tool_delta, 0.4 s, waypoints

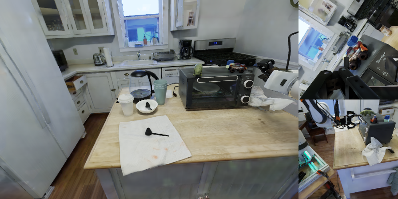R 501 172 556, 13 2 99, 57 81 -9, 60. Camera 417, -3 46 89, 100 7 0

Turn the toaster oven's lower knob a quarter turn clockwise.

R450601478503490436499
